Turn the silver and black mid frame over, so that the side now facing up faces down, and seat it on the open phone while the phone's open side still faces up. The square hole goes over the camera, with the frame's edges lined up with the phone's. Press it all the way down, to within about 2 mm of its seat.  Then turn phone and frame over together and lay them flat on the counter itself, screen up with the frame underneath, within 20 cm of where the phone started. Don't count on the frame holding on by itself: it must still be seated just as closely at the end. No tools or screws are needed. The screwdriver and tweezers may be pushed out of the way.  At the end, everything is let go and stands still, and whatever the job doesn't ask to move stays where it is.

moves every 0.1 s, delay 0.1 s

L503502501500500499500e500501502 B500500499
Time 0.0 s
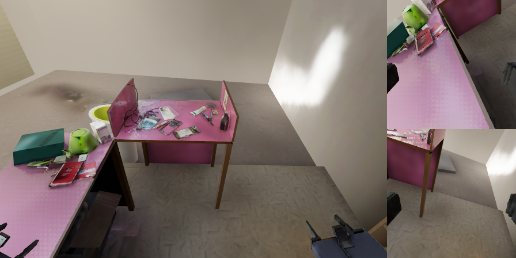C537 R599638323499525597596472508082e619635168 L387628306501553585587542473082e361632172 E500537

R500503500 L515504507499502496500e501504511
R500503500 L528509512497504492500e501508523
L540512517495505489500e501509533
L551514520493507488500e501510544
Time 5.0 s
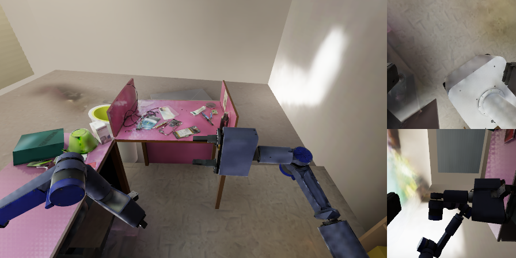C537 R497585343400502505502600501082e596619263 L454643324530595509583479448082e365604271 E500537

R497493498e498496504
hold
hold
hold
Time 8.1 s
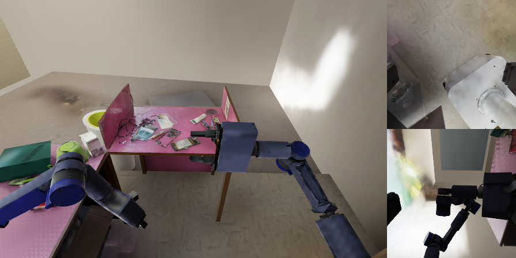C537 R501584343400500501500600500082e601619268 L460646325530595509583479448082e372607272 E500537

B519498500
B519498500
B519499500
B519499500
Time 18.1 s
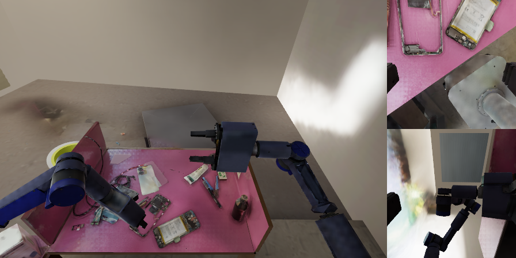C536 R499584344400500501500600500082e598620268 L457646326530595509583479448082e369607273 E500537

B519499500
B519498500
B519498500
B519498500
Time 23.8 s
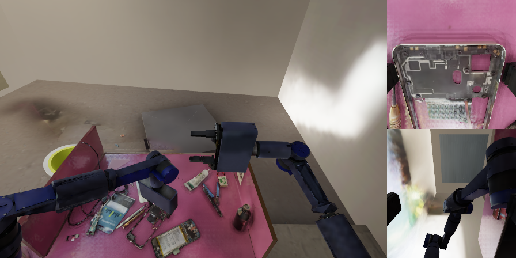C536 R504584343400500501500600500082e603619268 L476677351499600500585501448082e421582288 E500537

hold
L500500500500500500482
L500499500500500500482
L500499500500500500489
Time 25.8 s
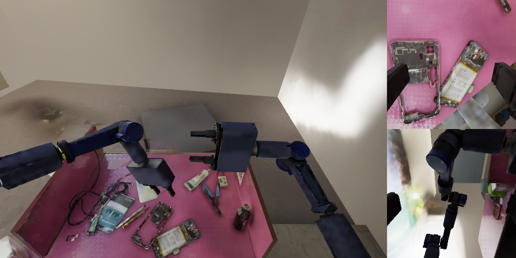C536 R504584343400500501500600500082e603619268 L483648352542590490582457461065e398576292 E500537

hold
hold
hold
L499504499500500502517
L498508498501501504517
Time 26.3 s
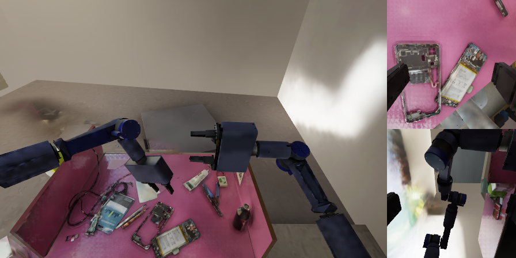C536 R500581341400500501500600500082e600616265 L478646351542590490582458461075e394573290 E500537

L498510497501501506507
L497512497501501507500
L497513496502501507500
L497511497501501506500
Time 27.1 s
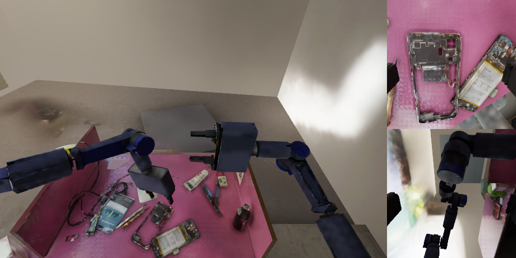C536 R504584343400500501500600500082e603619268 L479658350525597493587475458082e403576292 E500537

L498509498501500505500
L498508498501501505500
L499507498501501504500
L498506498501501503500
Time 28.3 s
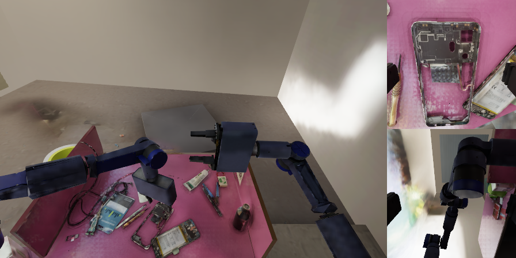C536 R504584343400500501500600500082e603619268 L477665348510599495589489455082e409576291 E500537

L499504499500501502500
L499502499
L500502499
L500503499500500502500
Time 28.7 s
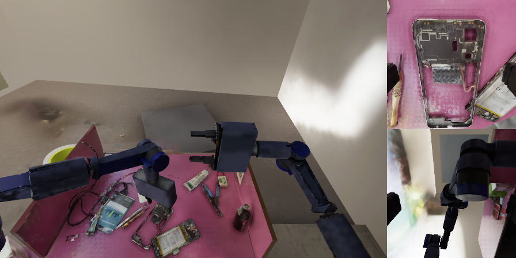C536 R504584343400500501500600500082e603619268 L476666348507600496589491455082e411577291 E500537

L499503499
L500503499501500502500
L499503500
L499503499500501501500
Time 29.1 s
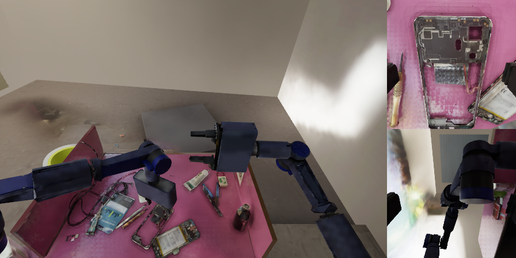C536 R504584343400500501500600500082e603619268 L476668348504600496589494455082e412577291 E500537

hold
hold
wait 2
L500506500e503503499
L500517499501500501500e506508497
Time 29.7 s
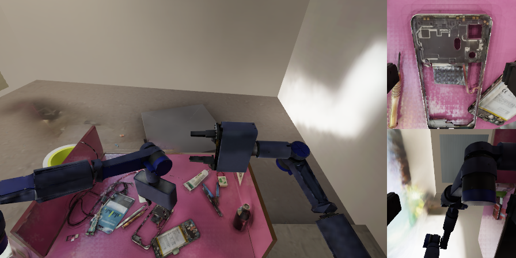C536 R504584343400500501500600500082e603619268 L476669347504600496589495454082e412577291 E500537

L500519498e507509496
L500510498e504505498
L500502499
hold
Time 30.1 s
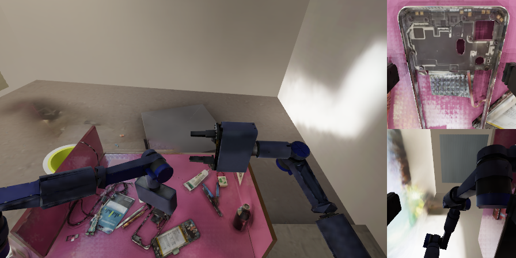C536 R504584343400500501500600500082e603619268 L476674347503600497589496454082e414580290 E500537

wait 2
L500501500
L501503500
L501503500
L501502500
L501503500
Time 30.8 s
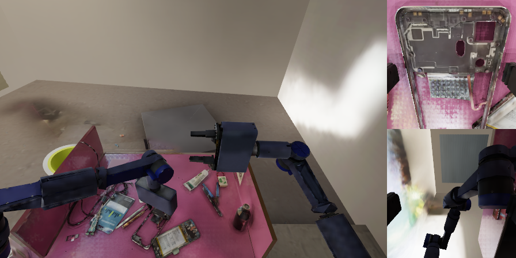C536 R504584343400500501500600500082e603619268 L476675347503600497589496454082e414580290 E500537

L501504500
L500503500
L500503499
L500503500
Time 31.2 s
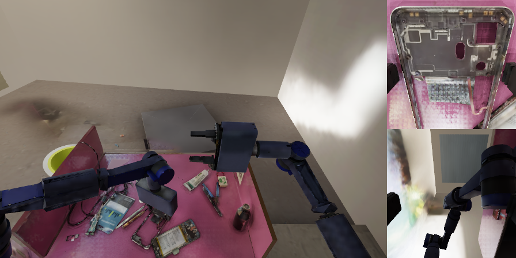C536 R504584343400500501500600500082e603619268 L476676347503600497589496454082e415581289 E500537

L501504500
L501502500
hold
hold
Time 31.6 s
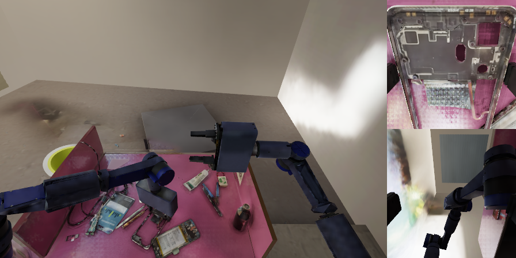C536 R504584343400500501500600500082e603619268 L476677347503600497589496454082e415581289 E500537

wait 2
L500500500500500500482
L500500500500500500482
L500500500500500500489
L500501500500500500490
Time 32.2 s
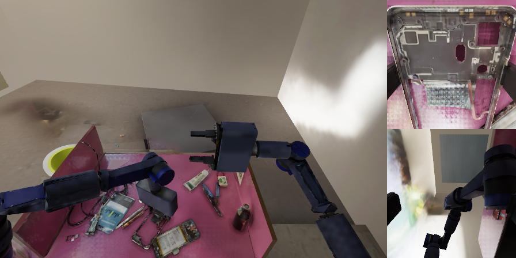C536 R504584343400500501500600500082e603619268 L476677347503600497589496454075e415581289 E500537

L500500500500500500490
L500494500
L500490500500500499490
L502480501499499494490
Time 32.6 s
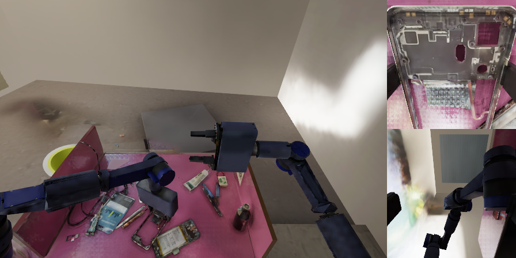C536 R504584343400500501500600500082e603619268 L477676346503600497588496454075e414581290 E500537

L504471502497497491490
L505466503497496487490
L507464502496495483490
L506463504496495482490
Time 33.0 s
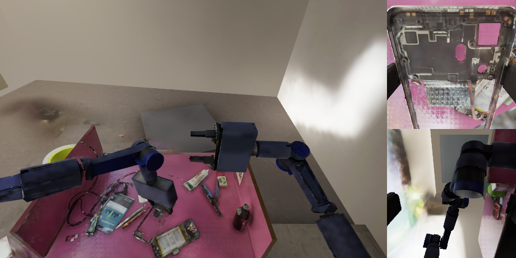C536 R500581341400500501500600500082e600616265 L476659345523597492588476459075e399575290 E500537

L507463504496495482490
L507464503495495482490
L507465503496495483490
L508464503496495483490
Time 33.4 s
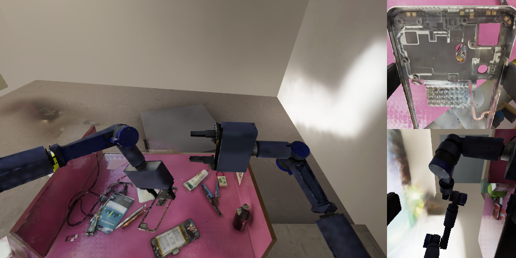C536 R500581341400500501500600500082e600616265 L480643346549586489580450467075e388575289 E500537

L507464503496495482490
L507464503496495482490
L507464502495495482490
L507464502495495482490
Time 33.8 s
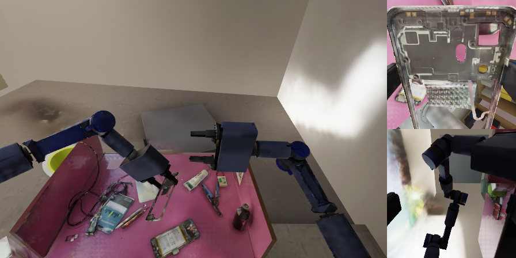C536 R500581341400500501500600500082e600616265 L484626347572569488565428477075e380578287 E500537

L507465503496495482490
L508464503496495483490
L508464502495495483490
L507464502495496482490
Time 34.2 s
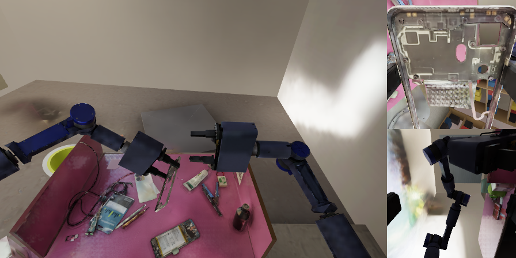C536 R500581341400500501500600500082e600616265 L488610348588546490545412486075e375584284 E500537

L507464502496496482490
L507464503496495482490
L507464502495495482490
L507466502495495483490
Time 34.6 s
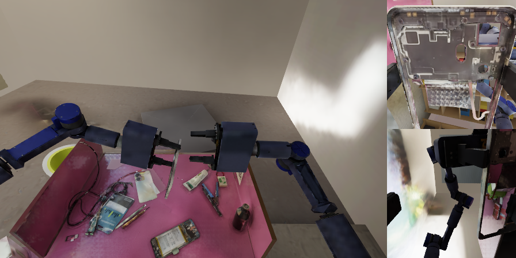C536 R500581341400500501500600500082e600616265 L491594350598520495520402495075e374590280 E500537

L507468502496496484490
L505477501497497488490
L503486501498498493490
L501493501499499497490
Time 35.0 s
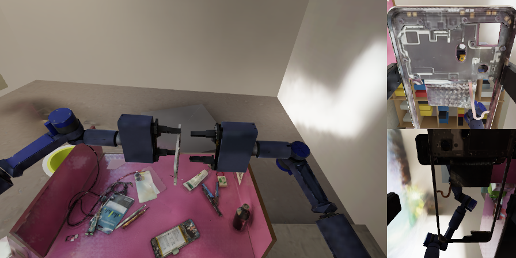C536 R500581341400500501500600500082e600616265 L493584350600502500502400500075e375595278 E500537

hold
hold
hold
R493502500e496500500
R480506499e489501499
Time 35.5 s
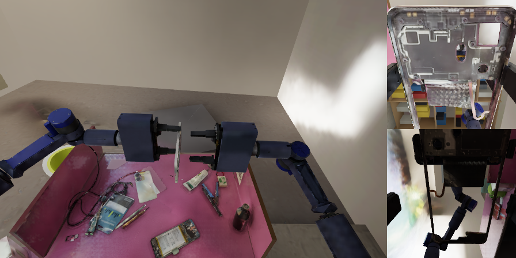C536 R500581341400500501500600500082e599616265 L493583350600501500501400500075e375595278 E500537

R478506498501500500500e487501498
R489503498e494501499
R498500499
hold
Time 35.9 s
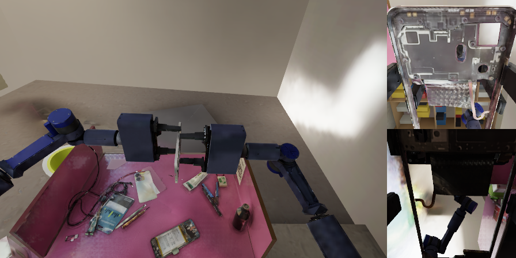C536 R493582340400499500499600501082e596616265 L493583350600501500501400500075e375595278 E500537

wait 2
R499501501
R498502501500501500500
R496502500
R496501500
R496500500
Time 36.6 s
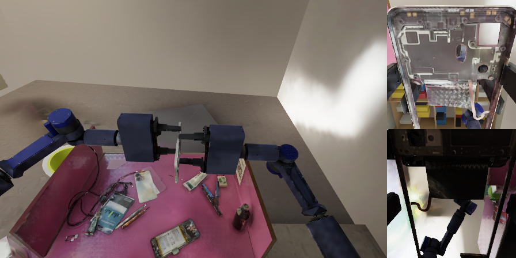C536 R493583341400500502500600501082e595616265 L493583350600501500501400500075e375595278 E500537

R496500500
R498500500500500500482
R499500500500500500482
R499500500500500500490
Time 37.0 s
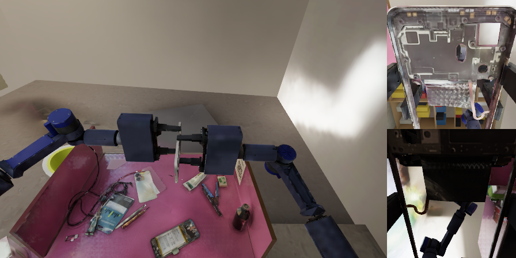C536 R492583341400499502499600501075e595616265 L493583350600501500501400500075e375595278 E500537

R500500500500500500490
R500500500500500500490
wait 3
L500500500500500500514
L500500500500500500508
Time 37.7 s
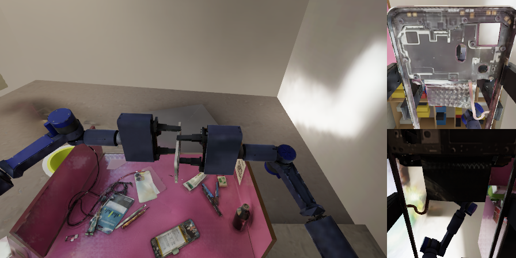C536 R491583341400500502500600501075e595616265 L493583350600501500501400500079e375595278 E500537

L500501500
hold
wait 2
L496499500
L492499500
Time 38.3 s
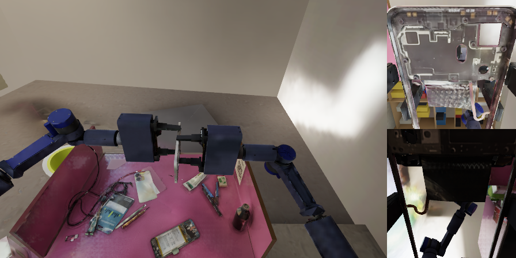C536 R491583341400500502500600501075e595616265 L493583350600501500501400500082e374595277 E500537

L489497500
L488495500
L488493500
L488493500
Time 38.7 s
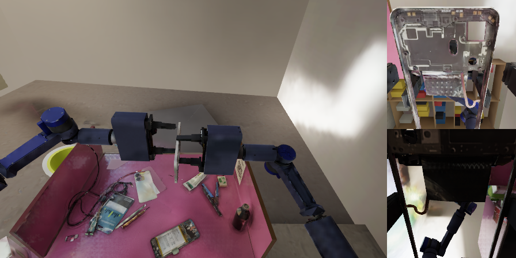C536 R491583341400500502500600501075e595616265 L488581350600501500501400500082e372595277 E500537

L487494501
L491496501
L479484500
L465472500
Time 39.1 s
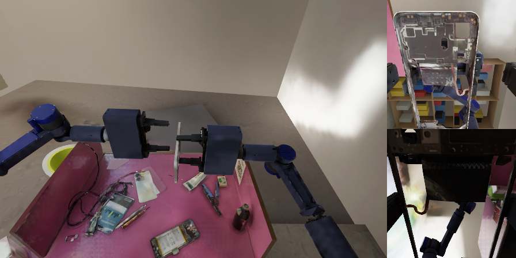C536 R491583341400500502500600501075e595616265 L484578350600501500501400500082e369594276 E500537

L470476501
L480484500
L489493500
L497498501
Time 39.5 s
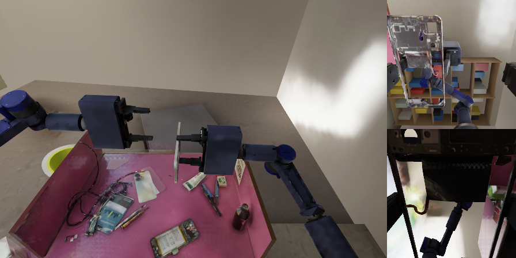C536 R491583341400500501500600501075e595616265 L472569350600501500501400500082e362590275 E500537

hold
hold
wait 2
R499503500499500499490e499500500
R493511498496499496490e497499501
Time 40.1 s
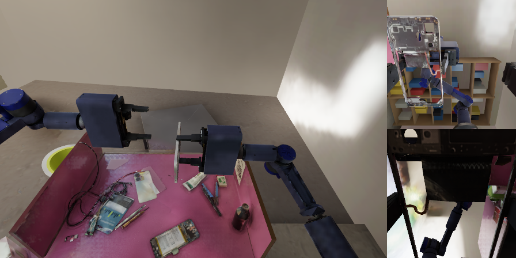C536 R491583341400500502500600501075e594616265 L472569350600501500501400500082e362590275 E500537

R486521496493498492490e493497502
R481531494490498489490e489497502
R477540491487498486490e486496502
R475548488485499482490e484495503
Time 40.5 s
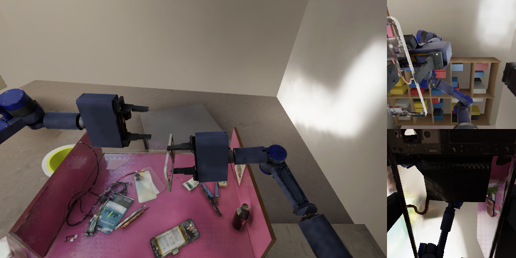C536 R485595339401514499514598487075e591615266 L472569350600501500501400500082e362590275 E500537

R475553486484500479490e481493503
R478558485483501476490e479492504
R483560483483503474490e478490504
R488561483484505472490e477490503
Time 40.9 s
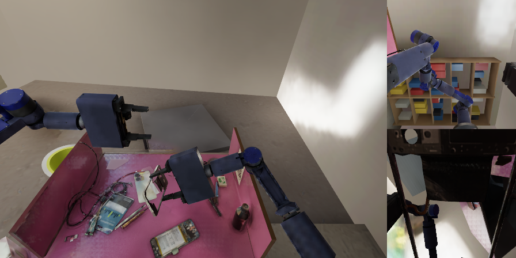C536 R474623332413549491548578459075e581611267 L472569350600501500501400500082e362590275 E500537

R495560483484507471490e476489503
R502556484486509470490e476489502
R508551486489511470490e477488501
R514545489493513470490e478489500
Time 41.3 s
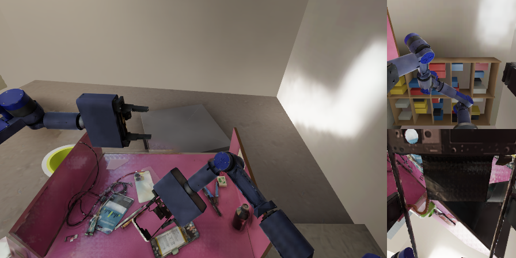C536 R474646326438577487566543438075e573607268 L472569350600501500501400500082e362590275 E500537

R519538492496513471490e479488500
R521530496498514473490e480488500
R522522498500514476490e481489499
R522515500502513479490e484490499
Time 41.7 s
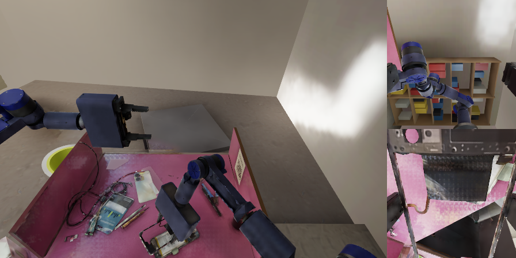C536 R484663323477597492560508420075e563602268 L472569350600501500501400500082e362590275 E500537

R520510502503511482490e486491499
R516506502503509486490e488492499
R512503502503507490490e492494499
R507501502502504494490e495496500
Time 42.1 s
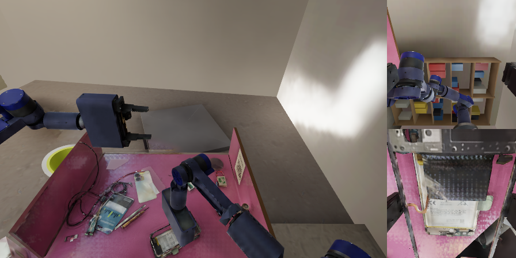C536 R491666324498600498548499412075e558599268 L472569350600501500501400500082e362590275 E500537

Re498498500
hold
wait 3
R497505500e498499499
R492516500501498500490e493498498
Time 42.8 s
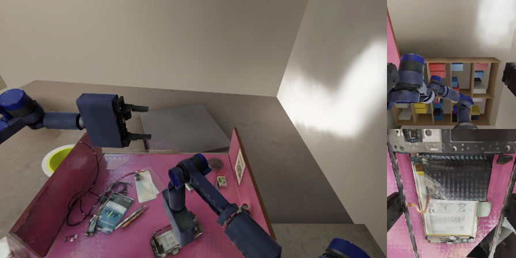C536 R492667324501600498547498412075e557598267 L472569350600501500501400500082e362590275 E500537

R491518499e493498497
R496509499e496499499
R499502500
hold
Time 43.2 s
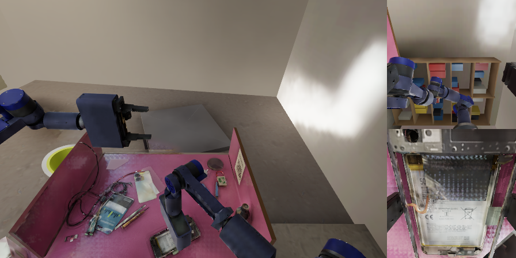C536 R490672323501600499548499412075e555597267 L472569350600501500501400500082e362590275 E500537

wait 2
R499501500
R499502501
R499503501
R499504500
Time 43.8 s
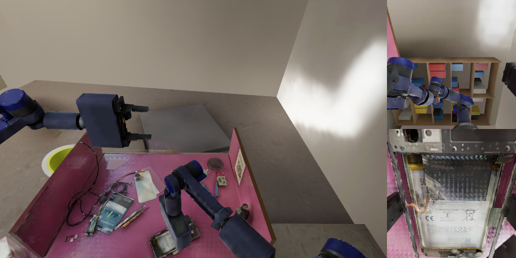C536 R489673324501600499548499412075e555597267 L472569350600501500501400500082e362590275 E500537

R500504500
R500503500
R500503500
R500504500
